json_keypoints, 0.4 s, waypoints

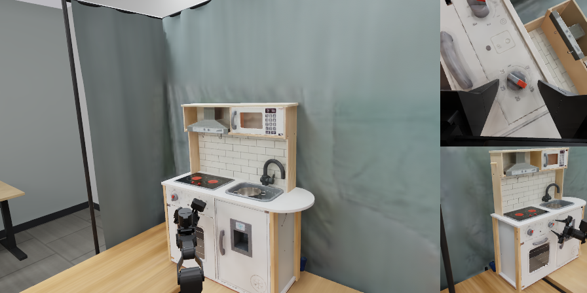R 423 349 406, 90 39 22, -1 -47 88, 67. Camera -514 -522 951, 78 60 -19, 61 -79 -4
{"arm": {"points": [315.6, 302.8, 379.7, 423.7, 369.6, 367.3, 422.7, 328.4, 444.4]}}

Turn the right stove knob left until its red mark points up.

{"arm": {"points": [323.2, 305.1, 379.2, 431.2, 368.4, 373.7, 430.4, 334.3, 437.2]}}
